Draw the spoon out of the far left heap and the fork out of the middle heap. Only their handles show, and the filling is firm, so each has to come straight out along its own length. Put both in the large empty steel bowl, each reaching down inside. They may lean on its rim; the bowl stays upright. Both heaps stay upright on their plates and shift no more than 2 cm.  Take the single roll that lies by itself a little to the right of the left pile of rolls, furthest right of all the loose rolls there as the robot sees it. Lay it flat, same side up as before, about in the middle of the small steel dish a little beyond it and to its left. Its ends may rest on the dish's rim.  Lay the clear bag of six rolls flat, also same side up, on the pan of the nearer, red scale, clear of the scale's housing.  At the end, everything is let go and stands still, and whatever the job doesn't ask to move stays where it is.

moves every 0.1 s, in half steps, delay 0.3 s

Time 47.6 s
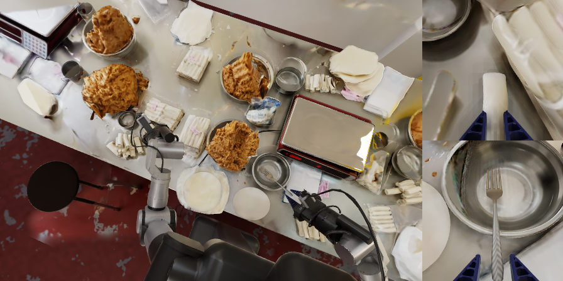C578 R581733246453570553575500566029e633683148 L433746318460576551578500562017e453705221

L501504498
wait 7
L499484498
L498466499
L478436511502498499490
L465420521502496499490
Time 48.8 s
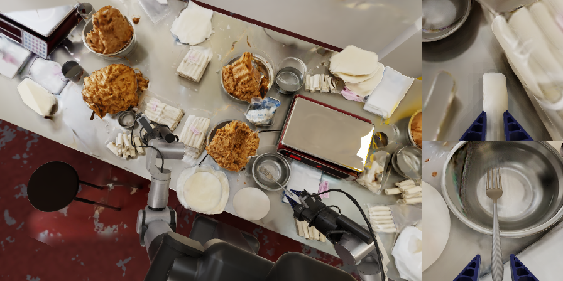C578 R581733246453570553575500566029e633683148 L433746318460576551578500562017e453705221

L459434523
L466456519
L480480508
L491490505
hold
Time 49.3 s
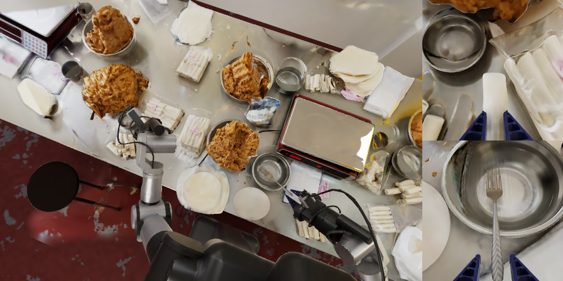C578 R581733246453570553575500566029e633683148 L428734320460577550577500563017e449701227

L499496502502500501504
L499496502502498501490
L501496502500500500494
L502498501500500500494
L498498501500500500494
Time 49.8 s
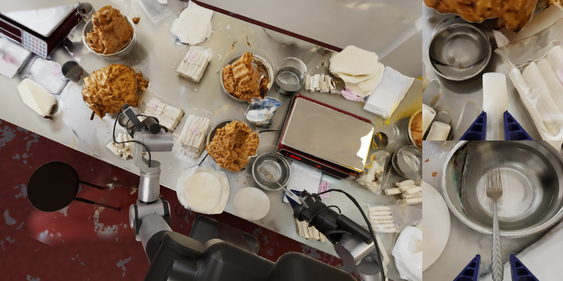C578 R581733246453570553575500566029e633683148 L425732321459576550577500564017e448700228

hold
hold
hold
hold
L484502503
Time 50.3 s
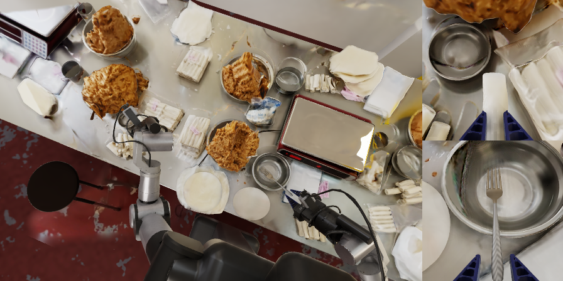C578 R581733246453570553575500566029e633683148 L425732321459577550577500564017e448700228

L469504507
L443506511
L425510514
L421518515
L430526517
L448536520
L461540524
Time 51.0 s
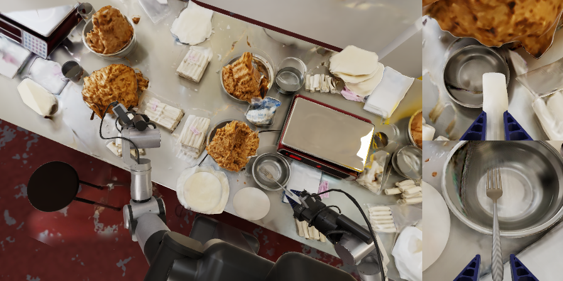C578 R581733246453570553575500566029e633683148 L415732324460576551578499563017e444697229

L479534519
L489526514
L498516507500500500519
L501510502500500500519
L502504499500500500512
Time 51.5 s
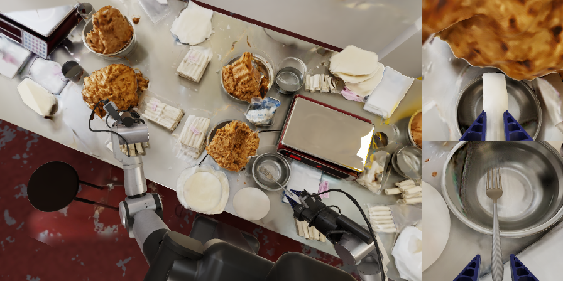C578 R581733246453570553575500566029e633683148 L402741330459576550577500564017e441694232

hold
hold
hold
R508482500500504500500 L507492494
R515466500498510501500 L511482486
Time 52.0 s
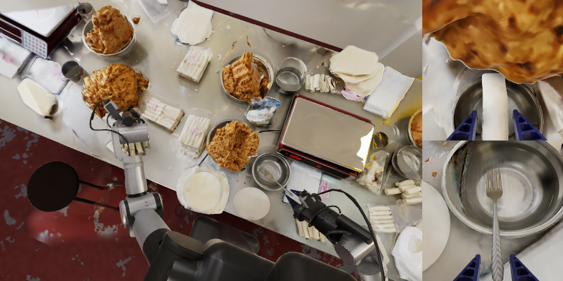C578 R581733246453570553575500566029e633683147 L402742330459576550577500564035e442694233

R537454504500522500500 L518460476
R552448507500532500500 L525446463
R563462508498540501509 L510432455504508501500
R566478512498544501509 L493428448505514503500
R566490510498544501510 L456434444507518504500
R565490508498544501506 L436442448509524503500
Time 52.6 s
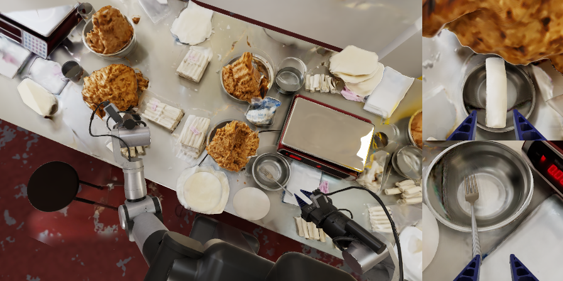C578 R590724247463570561587502550031e634681145 L406733324460577550578500563035e440695228

R566492503498544501509 L415450446508524506494
R565492501498544501506 L412452451508526506494
R566496497498544501509 L407464463507526504494
R566496497498544501506 L402472473509526503500
R565498493498546501509 L413494503509524503500
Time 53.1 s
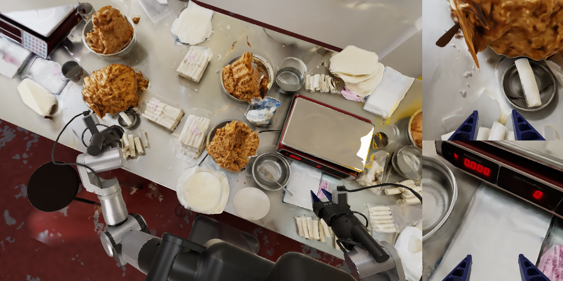C578 R608722248490572569599504510046e630684143 L394719311471572563590498544032e430691212

R565498493498544501507 L421512528507522502500
R563500487498544501510 L451530546504520501500
R569502486498546501507 L467540552506516500500
R565508480499544502509 L489538541504514499500
R566510478496544501507 L493526527501508498500
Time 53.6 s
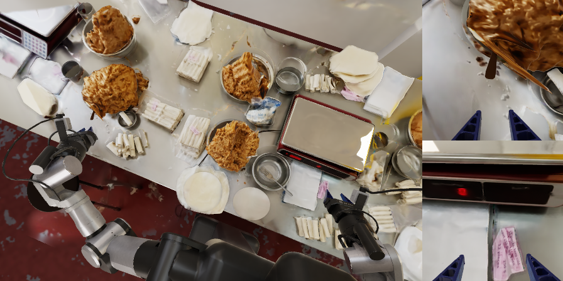C578 R624722246516574566596505472058e627689145 L375715311485566573598500521027e422682209

R567512474496546501510 L498512515
R565512474498544501507 L499504504
R566516468496544501510e508498514
R569516467499546502507e513494515
R570518462496546501510
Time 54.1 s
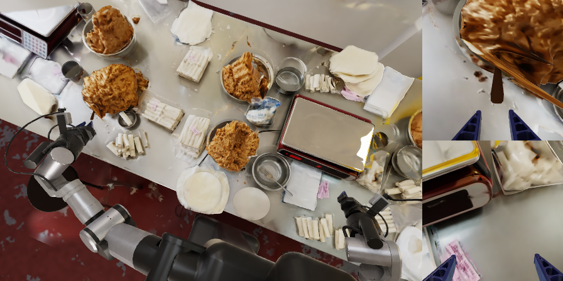C578 R643724240542576550573504431074e624693150 L371722320493564576599499510027e421678220

R568520457496546501507
R566522455498546501511
R569524450496546501508
R563524452496542501510e511492509
R558522456498538501506e514490506
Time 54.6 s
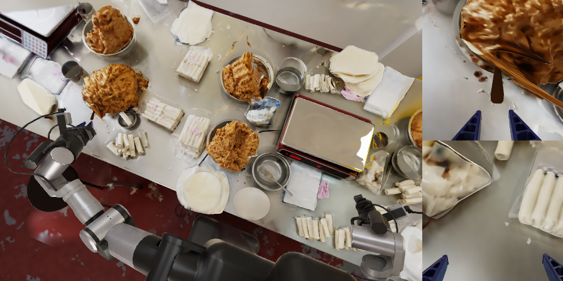C578 R661730230558578526538503407089e624694154 L371722320493564576599499510027e421678220

R545518463498528501506
R536512473498522501500
R519504488500512500500
R506500498
hold
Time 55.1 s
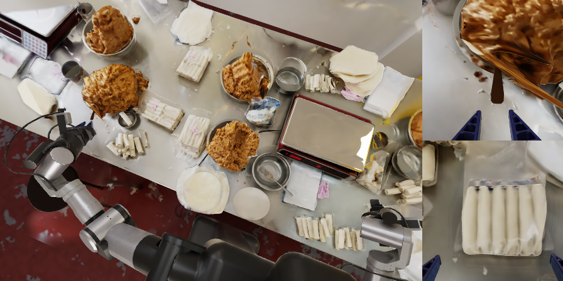C578 R674735218562579504506501400101e625693155 L371722320493564576599499510027e421678220

hold
R510510499 L502506506500504500500
R518520497500498500500 L502512512500506500500
R527538494 L501526525500506500500
R536548493498498501500 L502534533
R531542493 L504528526
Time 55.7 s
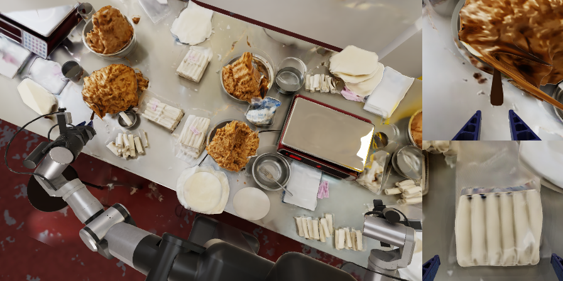C578 R677737218562579503503502400102e625693156 L371722321494564577600500508027e421678222

R524532495 L503520518
R514518498 L500514513
R508510500 L500510508
R504506501499498498478 L502506506499502498473
R502506501499498498478e507492496 L501506504500502500473
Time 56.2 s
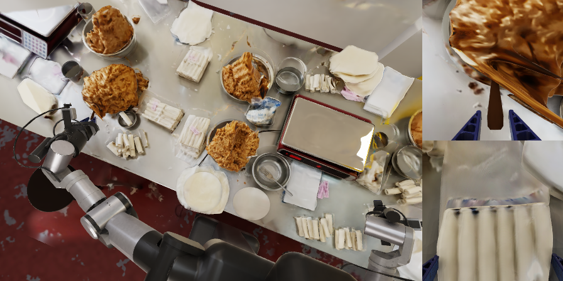C578 R684746217561579503504501400102e625693155 L371728327495564577600500506027e422675230

R500504500500500500484e507492496 L501506502500500500487
R500504500500500500488 L502504501500500500487
R499504498500500500489 L502504499499500498487
R498504499499500502489 L502504499
R498504499 L502504499
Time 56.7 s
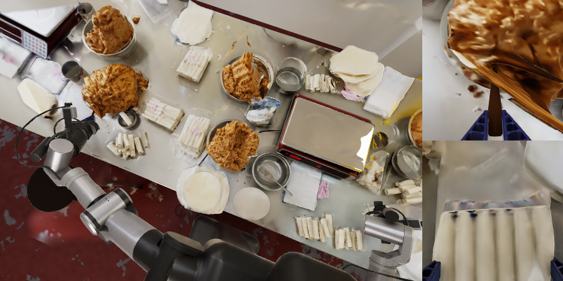C578 R685747217562578503504501400093e626693154 L371729328496564577600500505015e423673233

R498504499 L504504499
L504504499
L502504499
L502504499
L502504499
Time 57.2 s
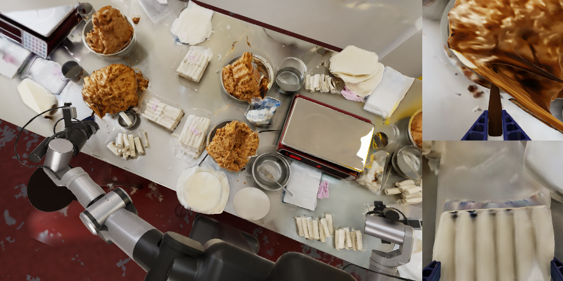C578 R685747217562578503504501400093e626692155 L371729328496564577600499505015e423673233

L504504499
L504504499
L502504499
L502504499
L502504499
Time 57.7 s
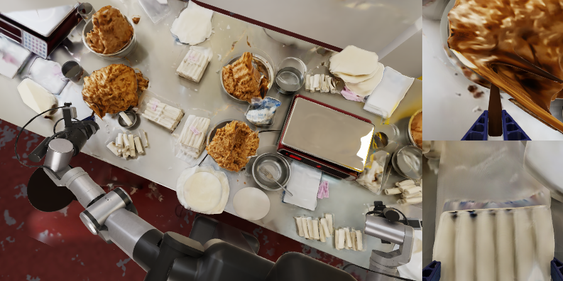C578 R685747217562579503504501400093e626692155 L371729328496564577600499505015e423673233

L504504499
L504504499
L502504499
L502504499
L504504499
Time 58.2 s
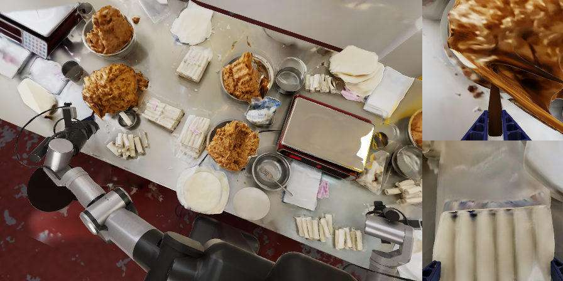C578 R685747217562579503504501400093e626692155 L371729328496564577600499505015e423673233

L504504499
L502504499
L502504499
L503504497
L503504497
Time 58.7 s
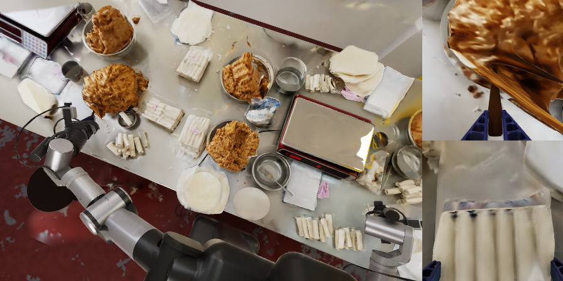C578 R685748217562579503504501400093e626692155 L371729328496563577600499505015e423673233

L502504499
L501504498
L501502498
hold
L501504498
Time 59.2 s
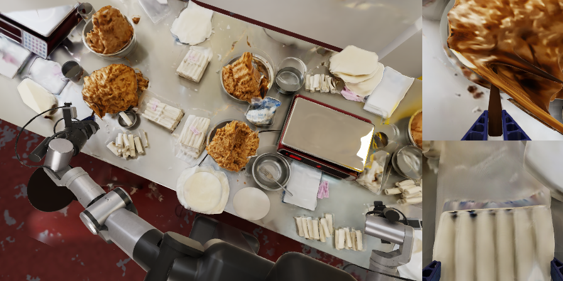C578 R685748217562579503504501400093e626692155 L371729328496563577600499505015e423673233

R500490500 L503498482
R500480500 L502490466
R502456501 L500482444
R510436505 L500476429
R512424511505498494490 L498474423
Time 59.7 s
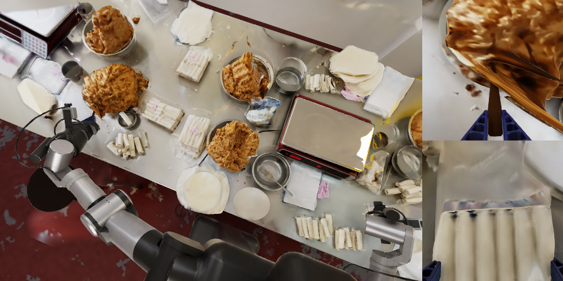C578 R685747217561579503504500400093e626692155 L371729328497563577600499505015e423674232

R508424512505498494490 L496472424
R505420517505500494490 L498472425
R502420520503500495490e534466517 L498470425
R498420528505500494490e538460522 L497464428
R497422530503500495490 L496458430
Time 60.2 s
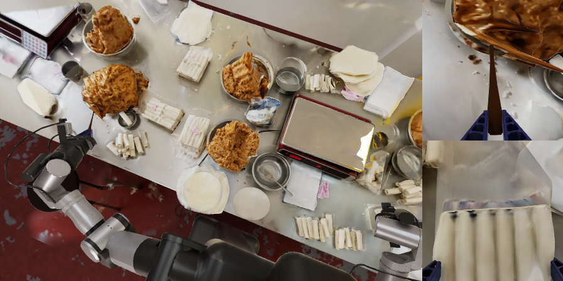C578 R683734217560580502504499400093e631688156 L373723309497564577600498505015e421681211

R491428534 L497436455
R493430533503498495490 L498416478
R495448526503498495490 L497422497e481466485
R500460521503498495490e522448510 L496442501e484470490
R502476512e514468504 L496470501
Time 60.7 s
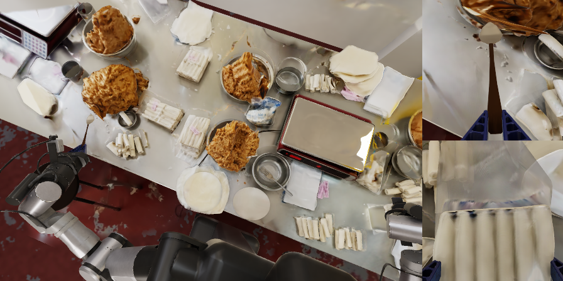C578 R680718222560580502503500400093e641675160 L373713293497565576600498505015e421681197

R505484509 L499484502
R502492508 L499492502
R504490507 L499492502
R504490507 L499494502
R504490507 L499494502
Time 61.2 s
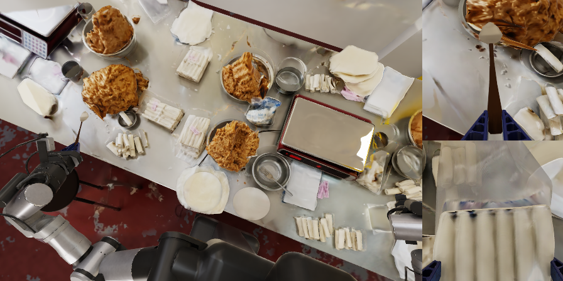C578 R679713225561579502504499400093e646665162 L373704293497564577600499505015e419676196

R504492505 L499494502
R503494503 L499494502
R503496503
hold
hold
hold
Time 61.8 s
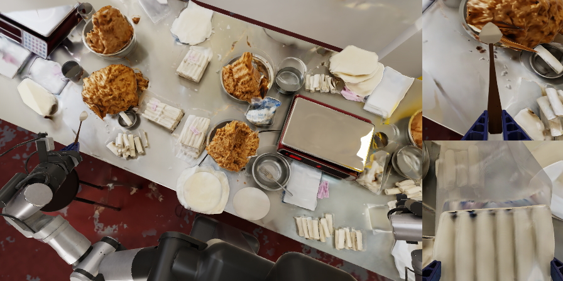C578 R679712225561579503505500400093e646665162 L373704293497564577600499505015e419676196

hold
R488498514 L518494499500504500490
R477496528 L537488497498510501490
R453494558500496500490 L575478492498520501490
R436492578500494500490 L602470490498528501490
R426488593498492499490 L620468489499532502490
R424488600498492499490e488446612 L626470489499534502490
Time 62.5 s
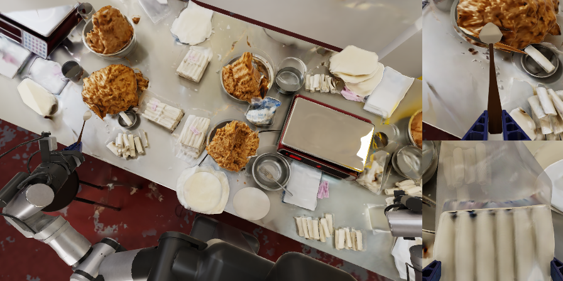C578 R676711230562579504504501400093e646662168 L379701293501564577600499500015e419676194

R420486603499492498490 L630474488498536501490
R420486601499492498490 L631476490498536501490
R419490599500492500490 L633484489498534501490
R422490596500494500490 L634488489499534502490
R424496594498494501490e432482593 L634492489501536502490
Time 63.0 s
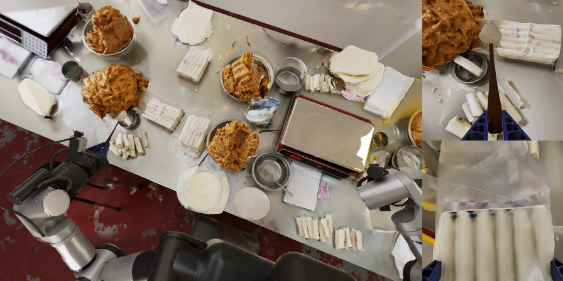C578 R656708255561579507510501401093e643652193 L411693290523565572595499470015e420677190

R426500593498494499490 L634494489500536500490
R431506590499496498490 L634500489500534500490
R430512586500496500490 L637502490500534500490
R436522580e408488561 L638502492500536500490
R439532577499496498490e400490555 L637502490500536500490
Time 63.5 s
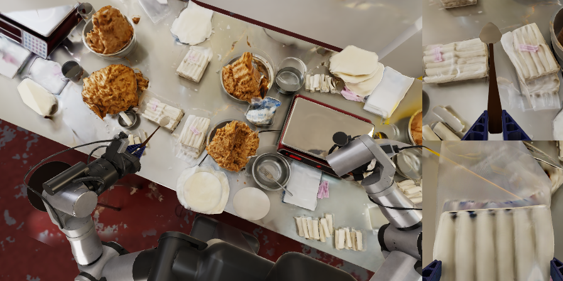C578 R638707278561579511516501401093e629648215 L442690288542565563583499445015e421679192

R459544558 L636502488500536500490
R468558541 L634502489501536502490
R489550518 L635502491501534502490e506502588
R499536502 L634502489500534500490e512500597
R503522497500500500514 L636504486500536500490
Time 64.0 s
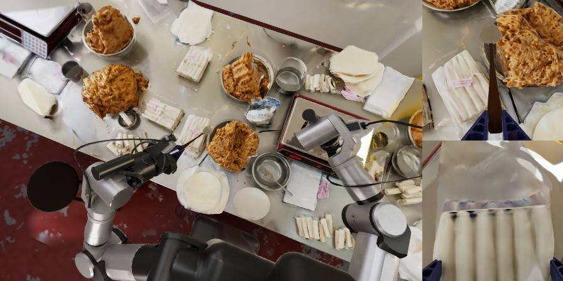C578 R621716299560579514521501402093e604649231 L480691285561565545560499420015e420679205

R497514497498500501512 L631508486500534500490
R498504499500500500508 L624526475500526500490
R498502499 L616540469500520500490
R486488496 L601558455500514500490
R475472493 L588570451500508500490
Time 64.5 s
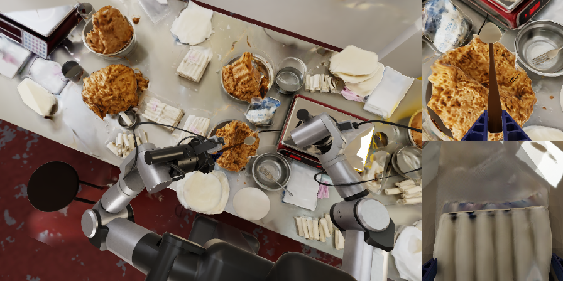C578 R620722301560579513520501402102e599652232 L515692282571566526535499406015e423678228

R452442492 L570582439498502501490
R438422489 L555588440498494499490
R446434493e486452508 L543590435498490499490
R459456496e487458506 L539590434498490499490
R487476498 L530580439498486499490
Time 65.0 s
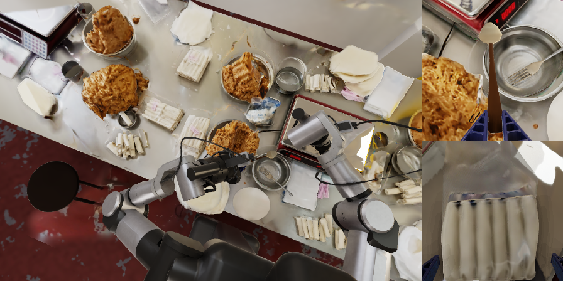C578 R614713299561578512519501402103e599649232 L537710272572566523530501405015e433687231

R496494499 L521574444496482501490
L515554458496486499490
L510542470496490499490
Re496482501 L503526489498494501516
Re496480501 L502514493498498501516
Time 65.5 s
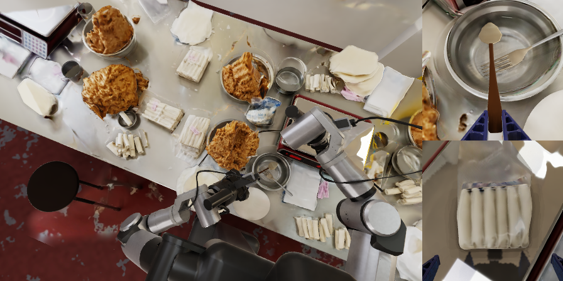C578 R607705298560579514520502402103e597642233 L544730259568565533543500410015e441700210

R507494502 L500504500500500500513
hold
R499504496
hold
hold
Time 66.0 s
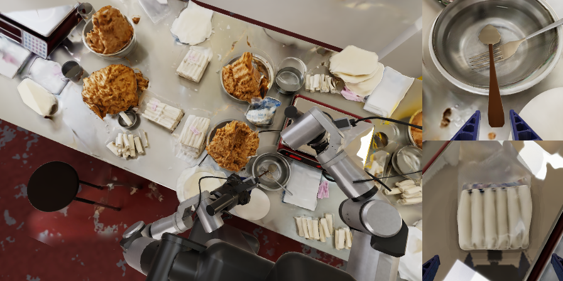C578 R607705298561578514520502402103e597640233 L545734257567565535546499411029e443702204

hold
hold
hold
hold
L497482503500508500500
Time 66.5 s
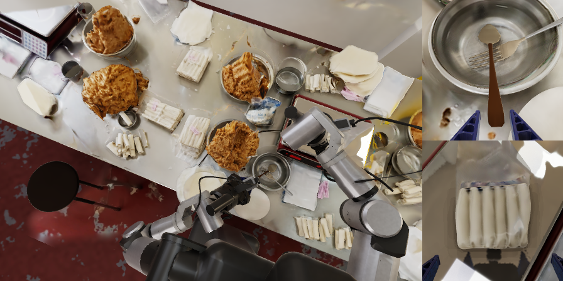C578 R607706298561579513520501402103e597639233 L545734257567565535546499411029e442701205

L496464507500514500500
L492430529504526501521
L487408539504536499521
L485418546506528498522
L487444539504518501512
L495474518502510501506
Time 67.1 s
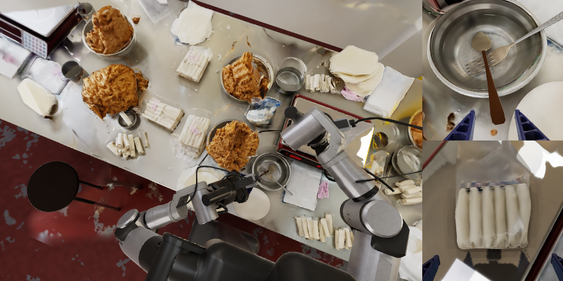C578 R607706298561579513520501402103e597639233 L544728257571566524535497406039e439698215

L499490511
hold
hold
hold
hold
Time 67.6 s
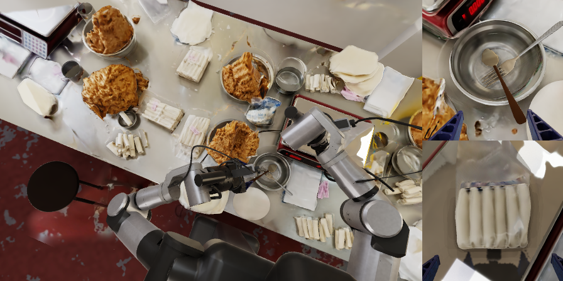C578 R607706298561579513520501402103e597639233 L542715264574566515520500402060e434690230

hold
hold
hold
hold
hold
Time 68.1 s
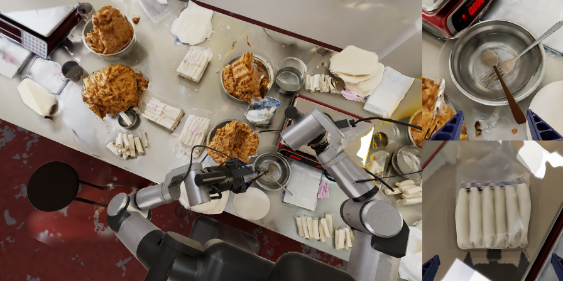C578 R607706298561579513520501402103e597639233 L542715264574566515520500402060e434690231

hold
hold
hold
hold
hold
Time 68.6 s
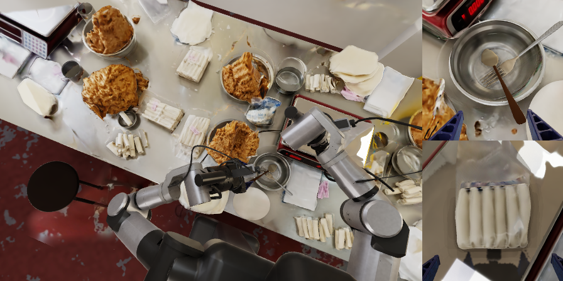C578 R607706298561579513520501402103e597639233 L542715264574566515520500402060e434690231

done
